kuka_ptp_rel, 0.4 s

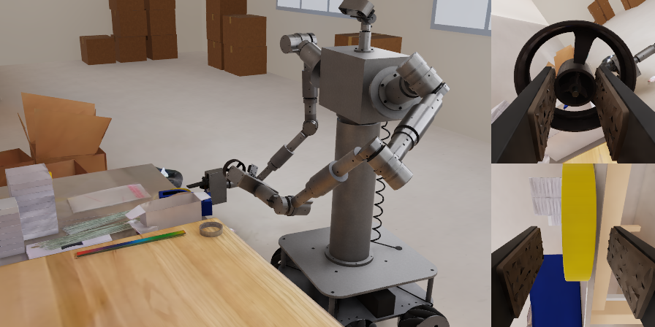R joints 95 -118 -46 -44 130 58 -62, 481 -432 13, 99 17 -1, -1 0 -100, 44. L joints 35 58 2 -89 -49 -44 22, 444 52 273, 11 -99 0, -82 -9 -57, 25. Camera 980 1615 908, -32 -88 -34, -94 34 0

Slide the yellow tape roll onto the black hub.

R: PTP_REL {A1 0.39, A2 0.13, A3 0.09, A4 0.50, A5 0.11, A6 0.01, A7 -0.28}
R: GRIP(43.4)
L: GRIP(14.1)
